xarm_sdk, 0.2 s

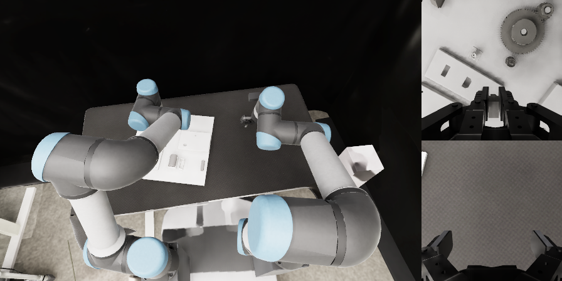R 475 -195 197, 31 -1 -95, -2 -100 1, 85. L 569 233 84, -1 0 -100, 31 -95 -1, 11. Camera -118 43 1085, 51 -3 -86, -10 -99 -2
right.set_servo_cartesian([475.0, -194.9, 197.3, 179.6, -18.0, -0.8])
right.set_gripper_position(849)
left.set_servo_cartesian([569.3, 232.6, 84.5, -179.5, 0.6, 18.4])
left.set_gripper_position(114)

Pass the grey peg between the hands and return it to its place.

right.set_servo_cartesian([489.7, -181.9, 184.2, 179.7, -19.8, 3.6])
left.set_servo_cartesian([571.6, 226.0, 91.6, -179.9, 0.0, 21.4])
left.set_gripper_position(1)
